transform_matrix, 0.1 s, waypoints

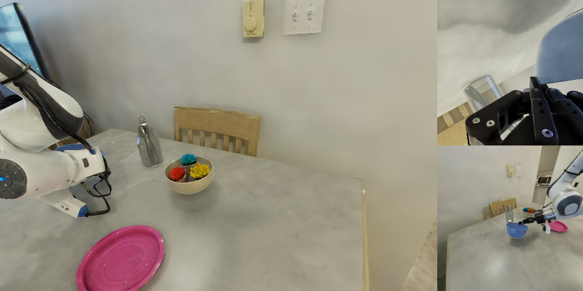R 611 176 87, 72 53 -45, -25 80 54, 3. Camera 288 -466 428, 76 46 -45, 49 -87 -7
matrix: -0.645 -0.251 0.722 0.611 0.276 0.804 0.526 0.176 -0.712 0.539 -0.450 0.087; gripper: 0.003

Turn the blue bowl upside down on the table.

matrix: -0.703 -0.079 0.707 0.592 0.500 0.651 0.571 0.173 -0.505 0.755 -0.418 0.105; gripper: 0.000
